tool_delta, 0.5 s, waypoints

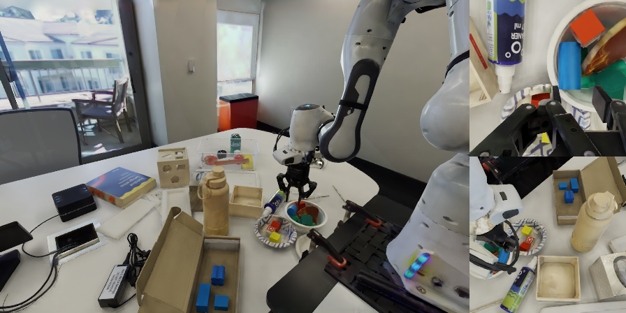R 226 514 666, 2 100 -1, 88 -2 -47, 39. Camera 631, 1 46 89, 100 -2 0

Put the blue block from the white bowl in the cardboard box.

R494499550502499501501
